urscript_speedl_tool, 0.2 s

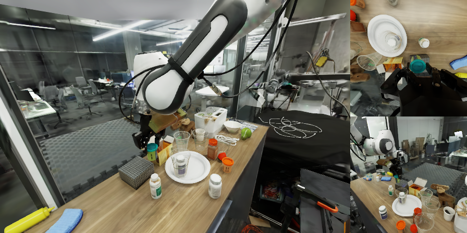R -108 310 460, -10 99 12, -66 3 -75, 51. Camera 488, -2 37 93, 100 4 0

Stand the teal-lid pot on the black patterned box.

speedl(in_tool([-0.087, 0.036, 0.093, 0.00, 0.01, -0.08]), a=5)
rq_move(221)
